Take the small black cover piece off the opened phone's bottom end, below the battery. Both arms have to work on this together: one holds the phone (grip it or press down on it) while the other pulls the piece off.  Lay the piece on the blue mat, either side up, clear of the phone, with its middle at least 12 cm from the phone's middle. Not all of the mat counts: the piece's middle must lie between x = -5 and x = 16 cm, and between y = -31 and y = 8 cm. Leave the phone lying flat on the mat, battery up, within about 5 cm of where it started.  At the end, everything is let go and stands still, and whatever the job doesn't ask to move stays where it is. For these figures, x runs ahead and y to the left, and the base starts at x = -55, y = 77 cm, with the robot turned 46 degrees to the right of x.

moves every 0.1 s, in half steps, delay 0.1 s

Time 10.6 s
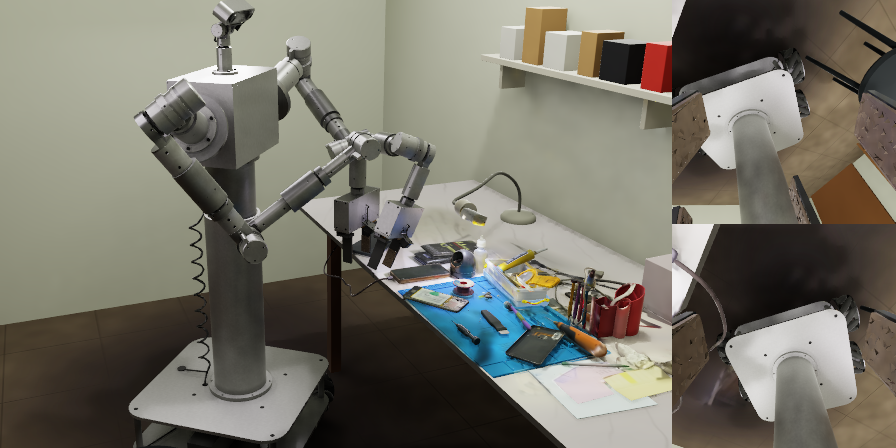C520 R514688701500600499445500417078e448661665 L528688684463592487453470417078e518629775 E500537

B518497500
B518498500
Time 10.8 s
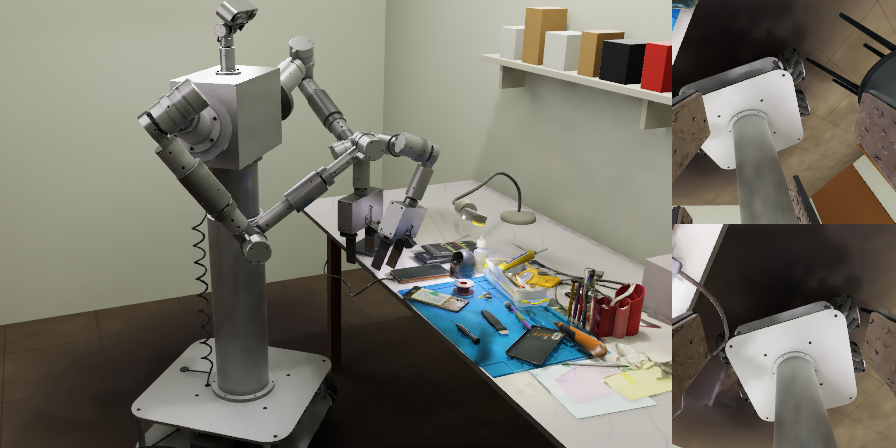C520 R517688700500600499445500417078e450661664 L530688683463592487453470417078e521629774 E500537

B518498500
B518498500
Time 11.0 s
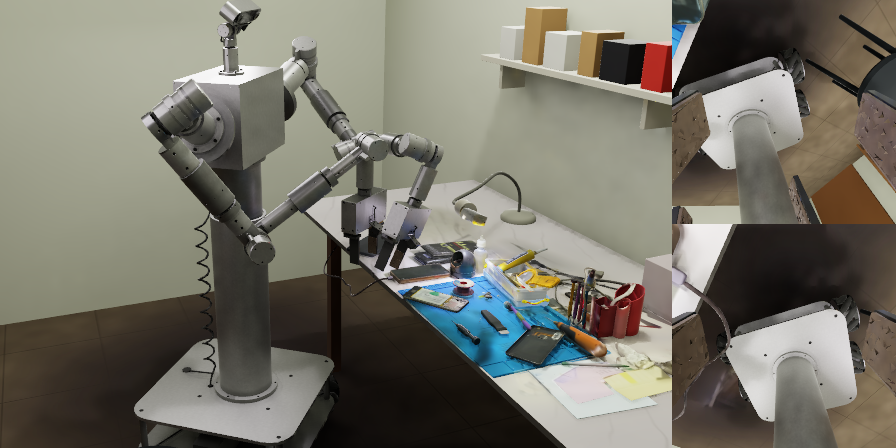C520 R519688699500600499445500417078e452661663 L533688682463592487453470417078e523629773 E500537

B518497500
B518497500
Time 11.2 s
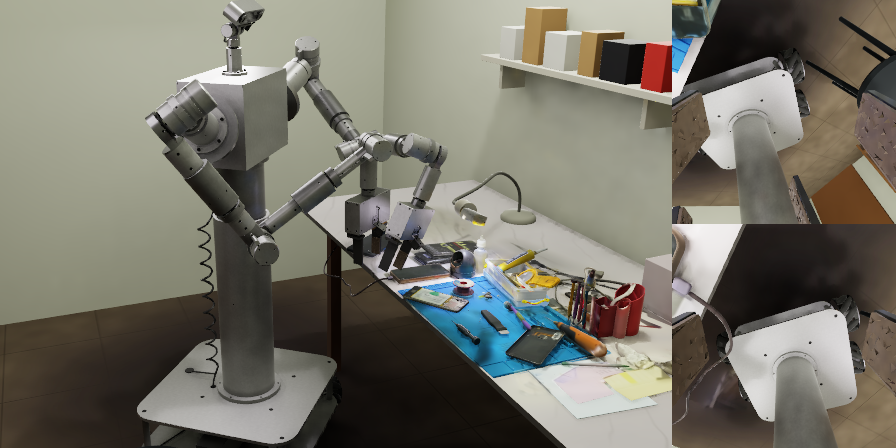C520 R521688698500600499445500417078e455661662 L535688681463592487453470417078e525629772 E500537

B518497500
B518497500
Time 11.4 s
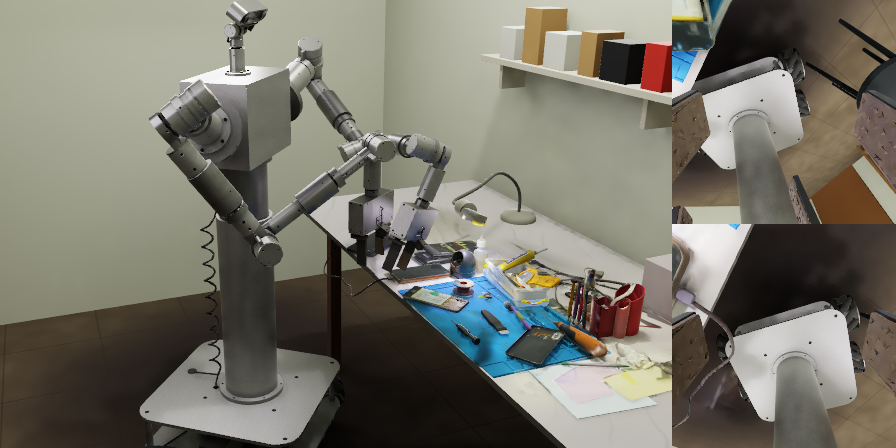C520 R523688697500600499445500417078e457661661 L537688680463592487453470417078e527629771 E500537

B518497500
B518497500
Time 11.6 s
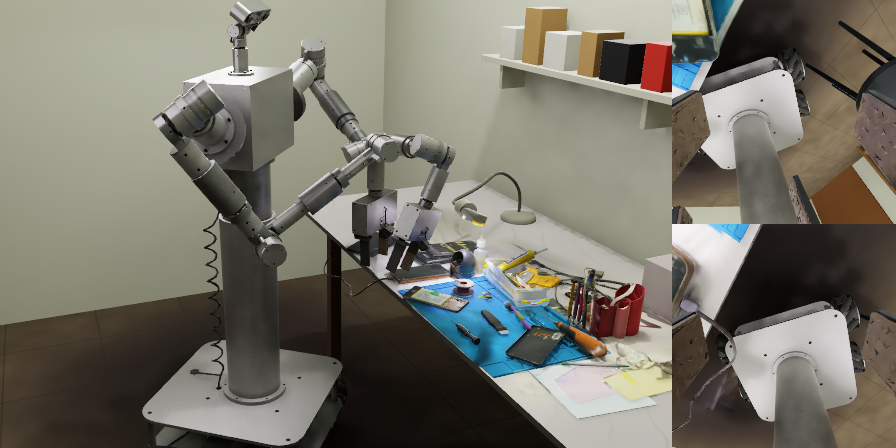C520 R526688696500600499445500417078e459661660 L539688679463592487453470417078e530629770 E500537

B518498500
B518498500
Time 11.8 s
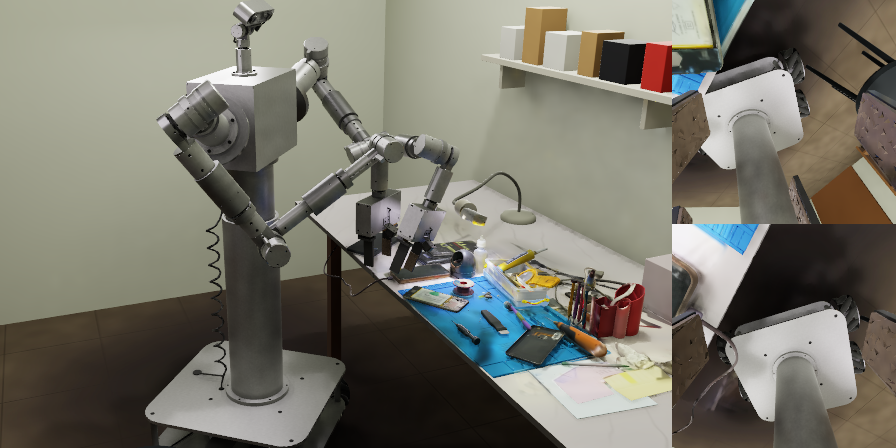C520 R527688695500600499445500417078e461661659 L541688678463592487453470417078e531629769 E500537

B518498500
B518497500
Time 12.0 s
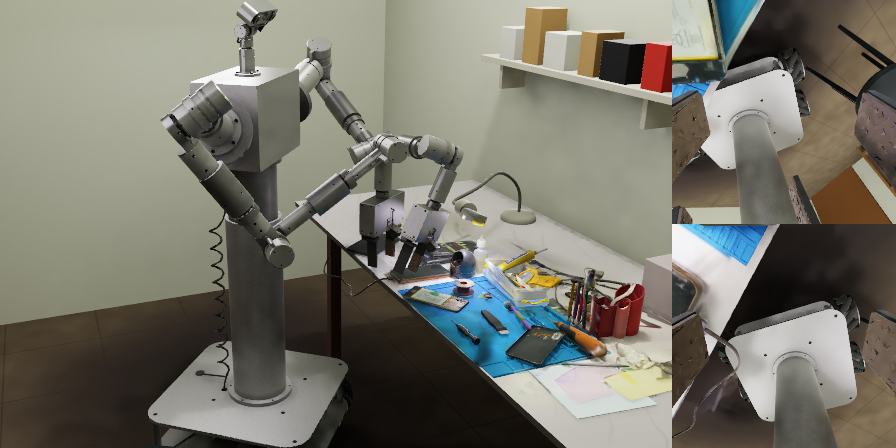C520 R530688694500600499445500417078e463661658 L544688677463592487453470417078e534629768 E500537

B518497500
B518497500
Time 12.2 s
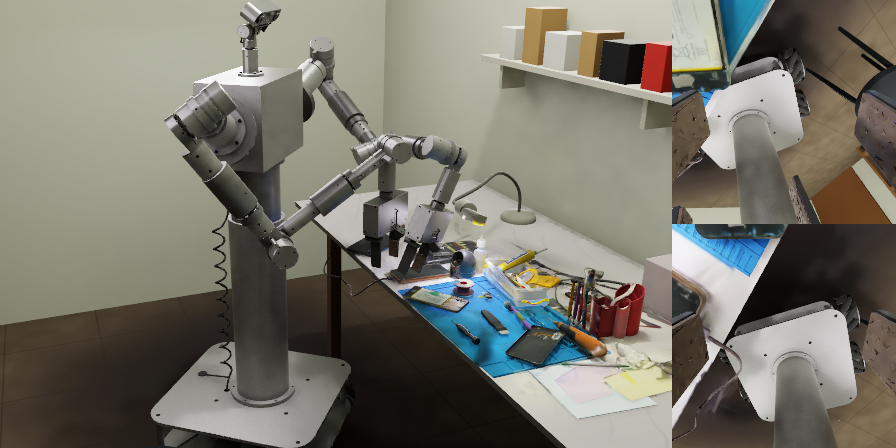C520 R532688693500600499445500417078e466661657 L546688676463592487453470417078e536629767 E500537

B518497500
B518497500
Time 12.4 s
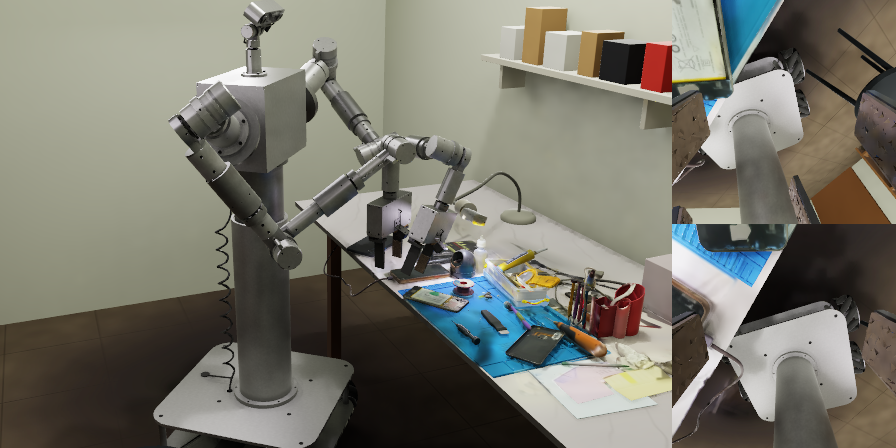C520 R535688692500600499445500417078e468661656 L548688675463592487453470417078e539629766 E500537

B518497500
B514498500
